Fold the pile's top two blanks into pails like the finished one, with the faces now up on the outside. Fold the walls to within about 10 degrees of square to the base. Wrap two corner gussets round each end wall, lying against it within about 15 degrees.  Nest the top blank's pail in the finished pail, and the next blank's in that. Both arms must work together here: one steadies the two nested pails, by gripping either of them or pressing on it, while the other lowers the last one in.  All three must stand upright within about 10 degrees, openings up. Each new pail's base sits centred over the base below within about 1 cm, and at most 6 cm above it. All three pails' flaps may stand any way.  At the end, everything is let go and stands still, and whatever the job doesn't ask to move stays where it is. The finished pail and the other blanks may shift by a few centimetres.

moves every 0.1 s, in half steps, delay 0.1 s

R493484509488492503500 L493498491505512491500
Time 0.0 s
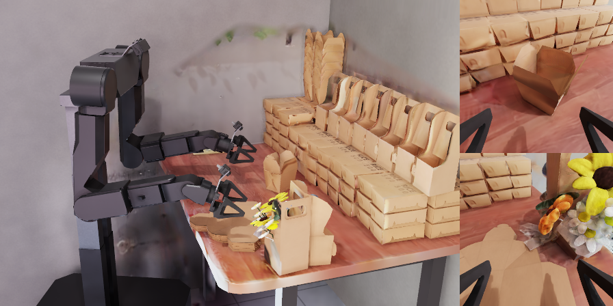C520 R512680622593534491490500401099e391680622 L523678732594532488486502401099e404679758

R486466517475482509500 L488498483513524485500
R480456520466476505492 L478510484519530486492
R480460518466476503492 L477514486519530488492
R478484522467478507490 L478514482519530488490
R476494524467478507495 L480516482519528486495
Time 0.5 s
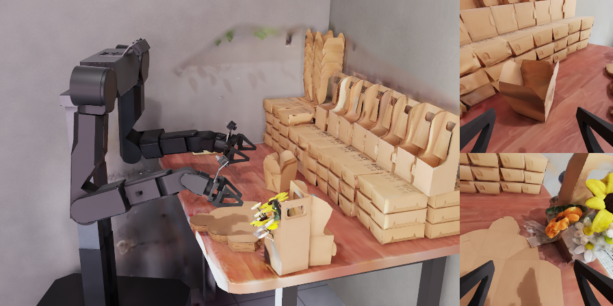C520 R509675625592540496505479402090e390678614 L520674726593519470467515407090e403677768

R474504525469476509493 L480518484519528486492
R474508523467476509495 L478520484519530488495
R474514521467476509492 L478518484521530488493
R474516525469476509495 L481516486521528486495
R474522523467478509493 L482514484519528486492
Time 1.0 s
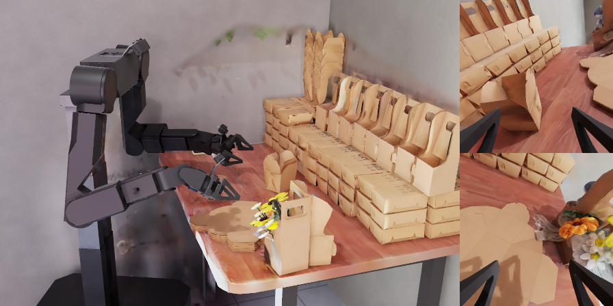C520 R504677630588547502525456414079e390675603 L515674721585510448448534422079e405671780

R474524525467478509495 L484514483519530486495
R472528527469476511492 L488508483519530484493
R474526525469476511495 L492504485519528484495
R478526520467476509493 L490504485519528484492
R480524522469476507500 L488506485519528484495
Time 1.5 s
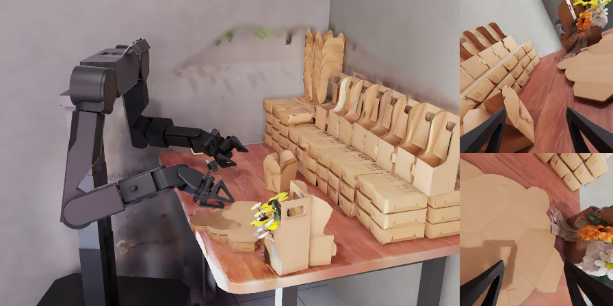C520 R498685636582557504545439435067e391671596 L509674714569506428437553443067e410666789

R482522522469478507493 L488506485518528482492
R484524520469478507495 L488506485518528482495
R484518522469476507492 L488506485519528484492
R486514517469476507495 L491506487519528484495
R495502509480486502500 L497506494513516491500
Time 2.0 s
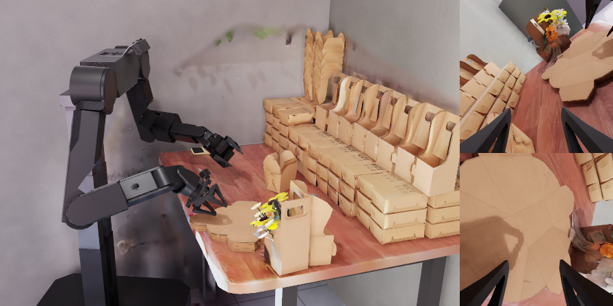C520 R492693641576565504561430463056e395669591 L504674709549506413436570469055e418661795

R495496509482488502495 L500506496511514493500
R491498511478486504495 L493506493511518491496
R493494515480484502500 L497504494513518489495
R501490506488490499500 L504506502509508493500
R498494504488490499495 L502508502510508495495
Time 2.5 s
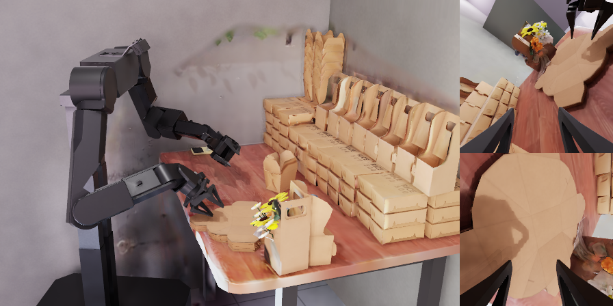C520 R490695644572569502568429481050e400667589 L502673706537509407439578484049e424658797

R495496507484488502495 L498508498509512493495
R493496509482488502500 L498504498511514491500
R495494511484488500500 L500504498511512491500
R501492506490492499500 L502506502508508495500
R502490502496496498500 L504506504
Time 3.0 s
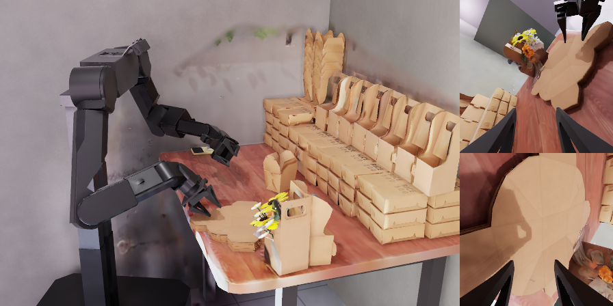C520 R488696646570571499571430494046e403667589 L500673703527512405444582494044e428656798

R504490498 L507508507
R504492498 L507508509
R502492500 L507508509
R502492498 L507506507
R502492498 L504502502
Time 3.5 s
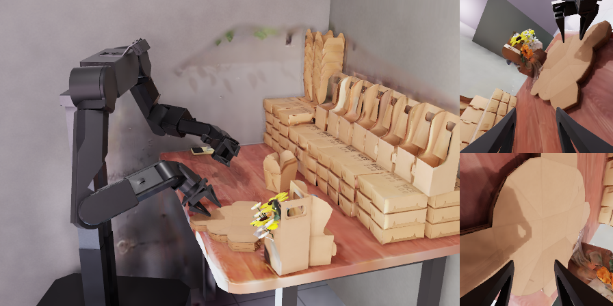C520 R488695646570571499571430495046e404667589 L500674704527513405444583496044e429655799

R502496498
hold
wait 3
R502508500
R504514502
R504520500
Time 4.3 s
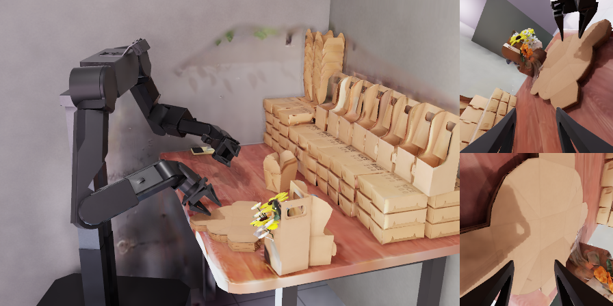C520 R488695646571570500570429496046e404667588 L501674704527513405444583496044e429655799

R506524497
R504520496
R502520496
R500522498
R498522498
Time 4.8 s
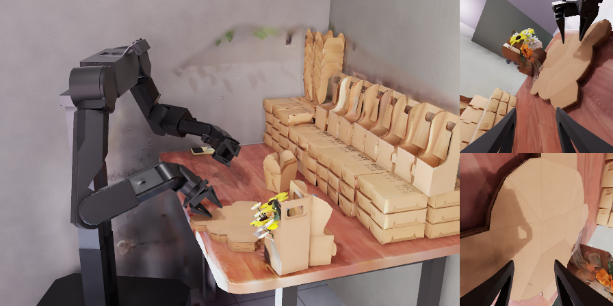C520 R489697646572570500570428496046e404667588 L501674704527513405444583496044e429655799

R496520498
R496516498
R496514498
R496514498
R496514498
R496510500
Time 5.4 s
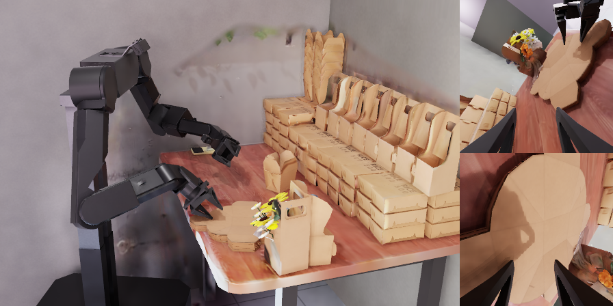C520 R489698646571570499570429496046e404667588 L501674704527513405444583496044e429655799

R496506502
R496504502
R496504500
R496504500
R496504500
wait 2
R496502500
R494502501
R480502502
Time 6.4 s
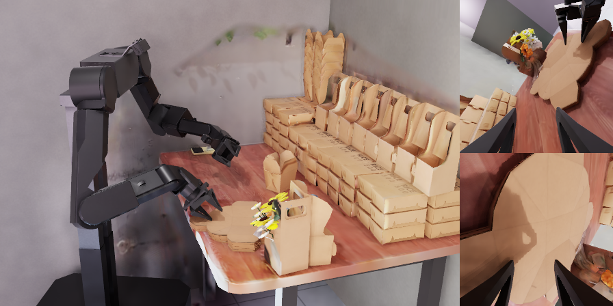C520 R489699646571570499570429496046e403667588 L501674704527513405444583496044e429655799

R466502503
R456502506
R452502503
R456502500
R456502500
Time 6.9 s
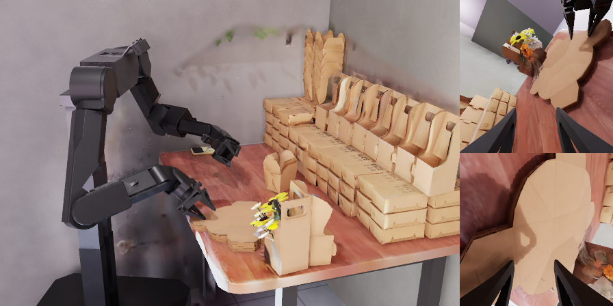C520 R482699647572570499570428495045e398667588 L501674704527513405444583496044e429655799

R454482501
R450460501
R440460504
R436462504503498494500
R448478499
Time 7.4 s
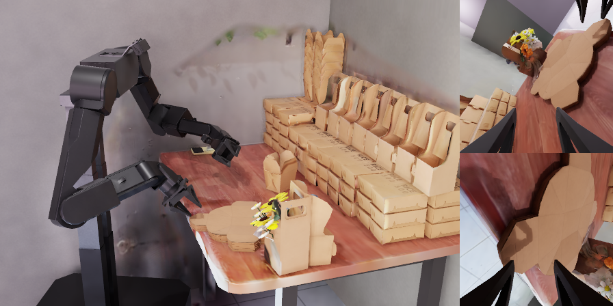C520 R470696647570571499571430496045e390665586 L501674704527513405444583496044e429655799

R444490503
R454490503
R444498505
R456498504
R482502502
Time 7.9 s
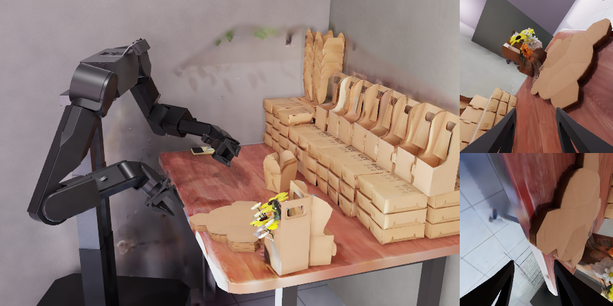C520 R457697647570571498571430496045e380661584 L501674704527513405444583496044e429655799

R496510498
R504516496
R501520492
R499518494
R500516496
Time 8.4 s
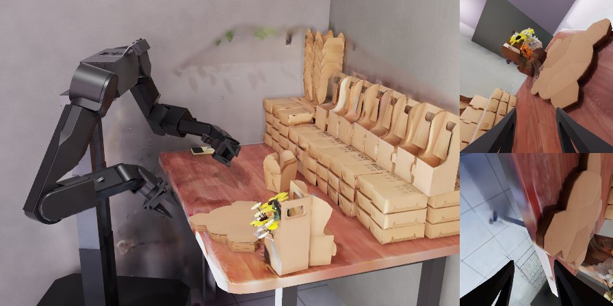C520 R456699648571570500570429495045e378661584 L501674704527513405444583496044e429655799

R500516496
R500514496
R500508496
hold
hold
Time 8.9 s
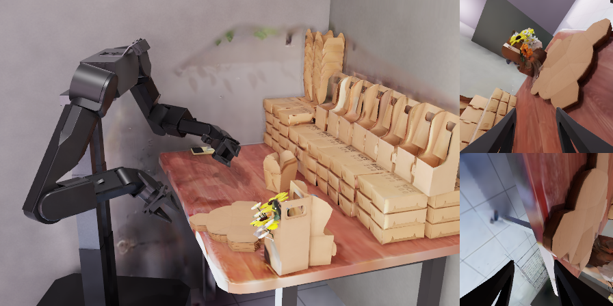C520 R455702648571570499570429496045e378661584 L501674704527513405444583496044e429655799

hold
R522480498
R540460498
R566436498
R582418496503504488500
R584442500503504490500
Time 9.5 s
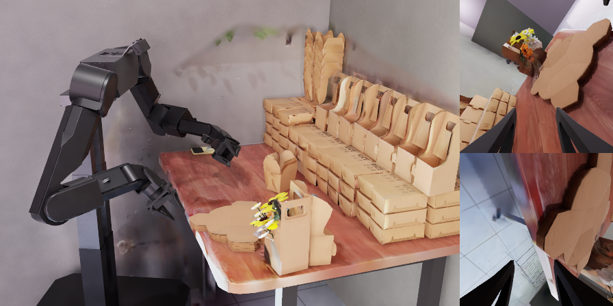C520 R459699646568574498574432499045e383662583 L501674704527513405444583496044e429655799

R591464507505502491500
R597478501503502494500
R594494493501504494500
R582500494502504496500
R566502498
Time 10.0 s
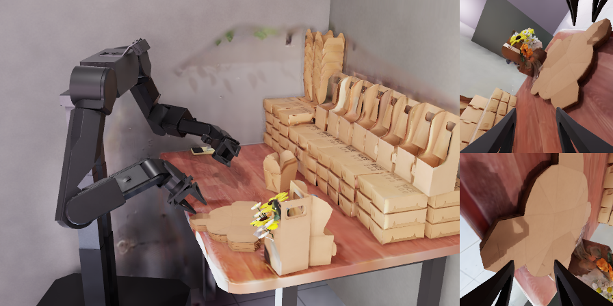C520 R477694646570571499571430498045e396665586 L501674704527513405444583496044e429655799

R558498498
R548494499
R534502501
R526506503
R522508502
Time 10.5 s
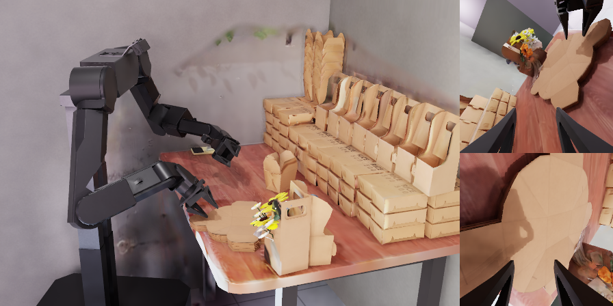C520 R486697645570572499572430498045e402666587 L501674704527513405444583496044e429655799

R520506504
R519498506
R515498509
R513504509
R509508509
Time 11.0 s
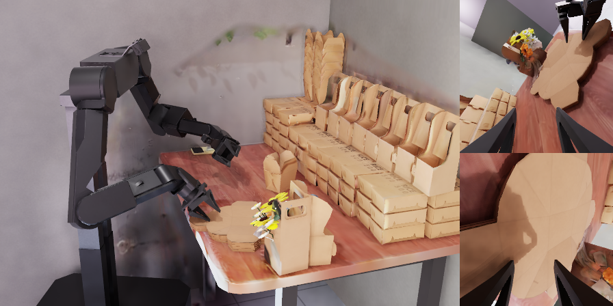C520 R487699644570571498571429497045e402666587 L501674704527513405444583496044e429655799

R507508509
R505508510
R505506508
R505506508
R505506508
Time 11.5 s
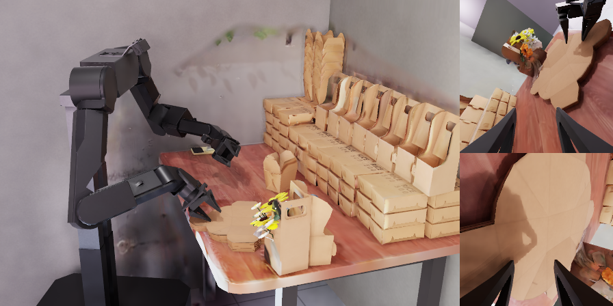C520 R488699645571570498570429497045e403666588 L501674704527513405444583496044e429655799

R505506508
R505506508
R505506508
R505506508
R505506508
R505506508
R505506508
R505506508
R505506508
R495504509
R487504507
R483502508
R477502508
R471502511
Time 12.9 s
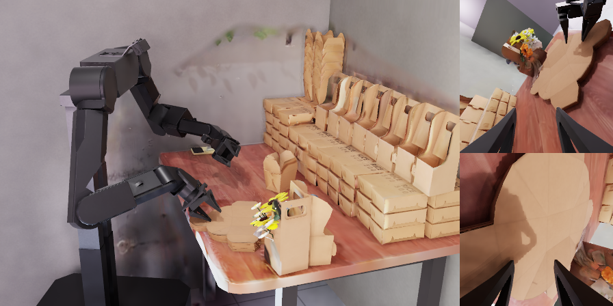C520 R488699645572570498569428496045e402666588 L501674704527514405444583496044e429655799

R471504509
R471504509
R475504509
R479504508
R484504506
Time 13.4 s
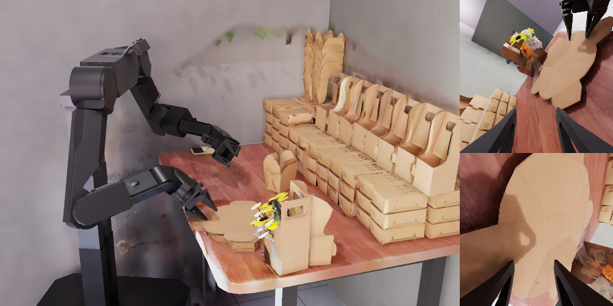C520 R485699646572569499569428495045e400667588 L501674704527514405444583496044e429655799

R484504506
R484504506
R488504503
R492504501
R496504498
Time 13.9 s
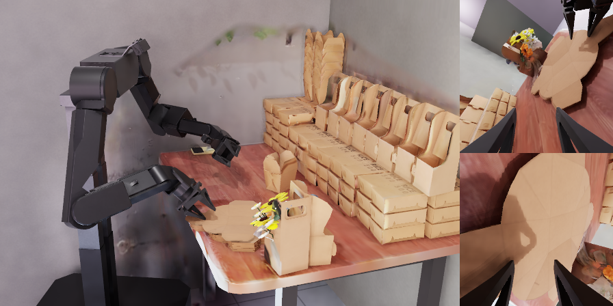C520 R483699647572570499570428495045e399667588 L501674704527514405444583496044e429655799

R496504498
R498504498
R498504498
R498502496
R498502498
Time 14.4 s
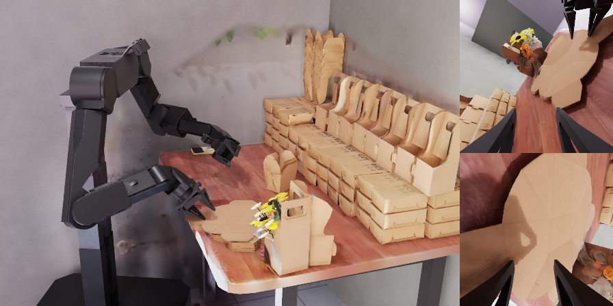C520 R483699647572570500570428496045e399667588 L501674704527514405444583496044e429655799

hold
hold
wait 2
R488502499
R476502500
R466502501
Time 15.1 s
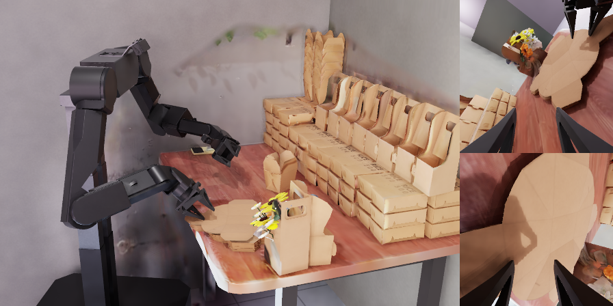C520 R482699647572570499570428496045e398666588 L501674704527514405444583496044e429655799

R466502501
R462480504
R458458504
R449454509
R447454509505500491500
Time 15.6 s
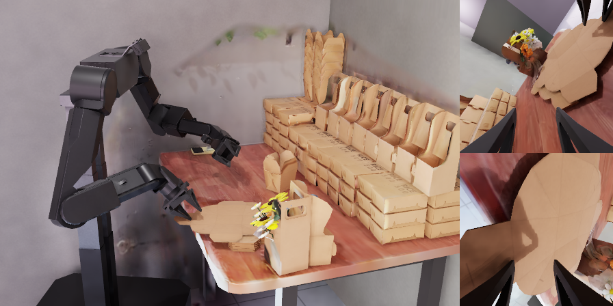C520 R470699646568573498573432498044e391665586 L501674704527514405444583496044e429655799

R461464508505500491500
R463474508505500491500
R470476505503502490500
R459486508504500496500
R475482509505500493500
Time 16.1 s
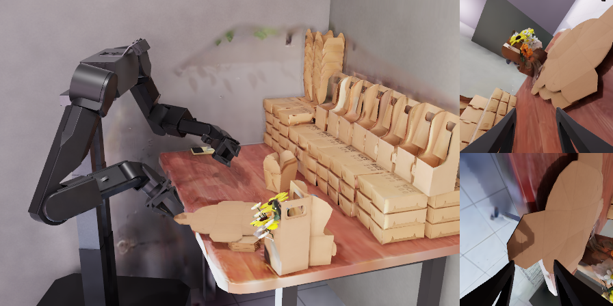C520 R456698647568573498573432498044e380661584 L501674704527514405444583496044e429655799

R500488504505502491500
R514496501503502492500
R520502500503502494500
R518506498501502494500
R518504498501502494500
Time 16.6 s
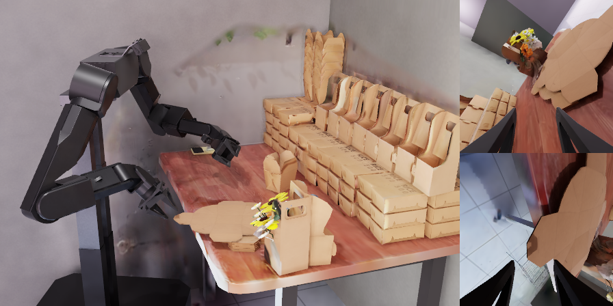C520 R452700648569572499572431497044e376660583 L501674704527514405444583496044e429655799

R516504500
R518502498501504494500
R518500498501504494500
R516496502501502494500
R520490504503502494500
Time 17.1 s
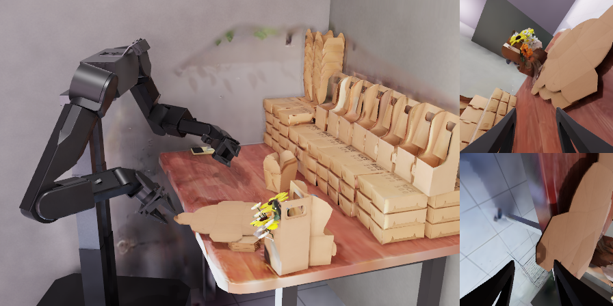C520 R452704647569572499572431498044e376660583 L501674704527514405444583496044e429655799

R520486504503502494500
R522484502503504494500
R522484502503504494500
R522484504503504494500
R520484500503502494500
R516486502504502496500
R514488501
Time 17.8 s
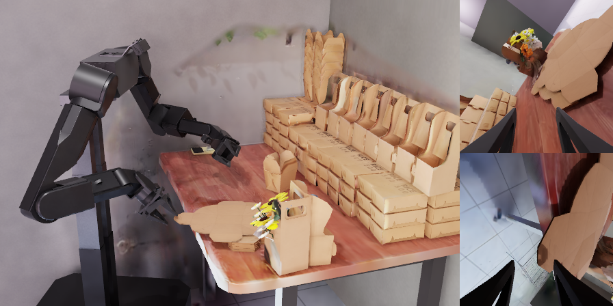C520 R452704647569572499572431498044e376660583 L501674704527514405444583496044e429655799

R512490501
R506494503
R504494502
R502496500
R502496500
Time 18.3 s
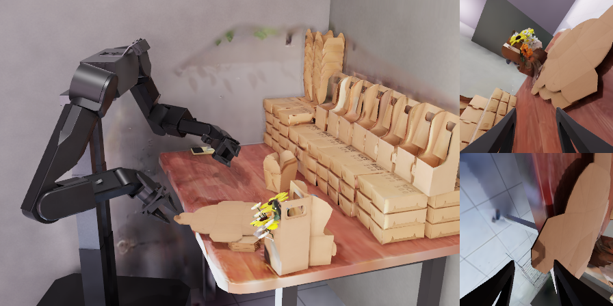C520 R454703647570571499571430497044e377660584 L501674704527514405444583496044e429655799

hold
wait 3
R517500504502502500500
R531500509
R547498505
R540504498
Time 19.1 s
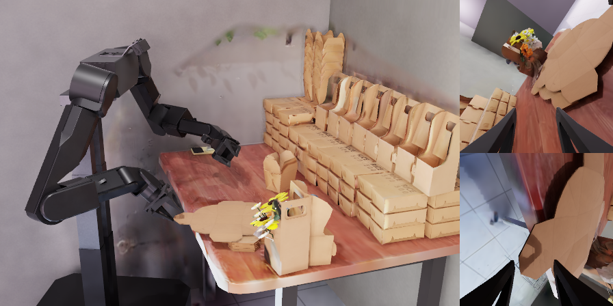C520 R458701649571570500570429495044e379662585 L501674704527514405444583496044e429655799

R529512491
R515498492
R508482495
R506480497500502498481
R506482501502500496481
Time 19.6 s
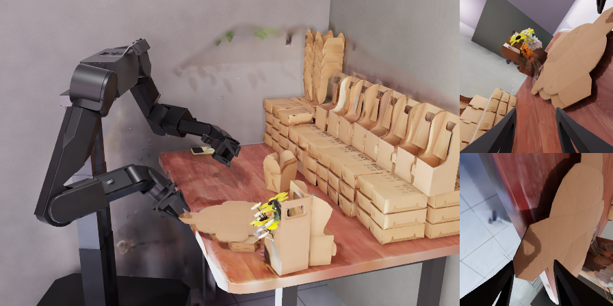C520 R463700648570571499571430495040e383664586 L501674704527514405444583496044e429655799

R502502500500500500463
R504510498500500500476
R504510498498500500488
R498514496
R498514496
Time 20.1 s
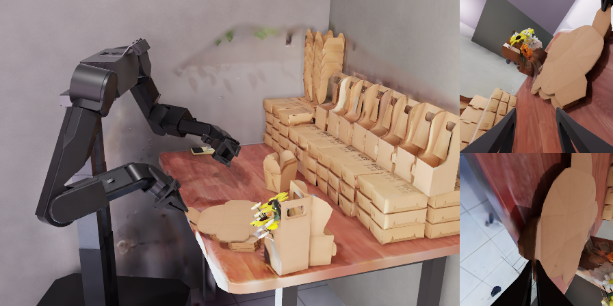C520 R464698649572570500570429494005e384664586 L501674704527514405444583496044e429655799

R498514496
R496514496
R496514496
R496514496
R496514496
R495514494
R497514494
R495514494
R495514494
R495514494
R495514494
R495514494
R495514494498500502514
R495514494498500502514
R495512494498502504512
